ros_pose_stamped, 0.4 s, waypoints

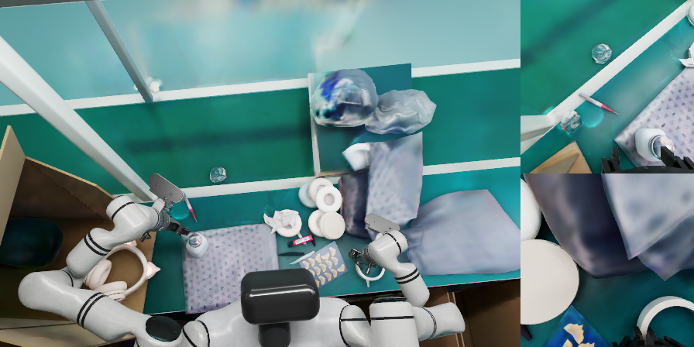R 168 -310 24, 0 0 -100, -50 -86 0, 10. L 305 251 202, 13 -11 -98, -64 -77 0, 60. Camera 59 18 1272, 33 -2 -94, -9 -100 -1
right_pose: {position: {x: 0.1677, y: -0.3100, z: 0.0240}, orientation: {x: 0.965, y: -0.260, z: -0.002, w: 0.001}}
right_gripper: {position: 0.0100}
left_pose: {position: {x: 0.3049, y: 0.2512, z: 0.2022}, orientation: {x: 0.936, y: -0.341, z: 0.083, w: 0.031}}
left_gripper: {position: 0.0601}

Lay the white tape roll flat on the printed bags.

right_pose: {position: {x: 0.1949, y: -0.2602, z: 0.0681}, orientation: {x: 0.956, y: -0.292, z: 0.002, w: -0.002}}
right_gripper: {position: 0.0000}
left_pose: {position: {x: 0.3048, y: 0.2514, z: 0.2021}, orientation: {x: 0.936, y: -0.341, z: 0.083, w: 0.031}}
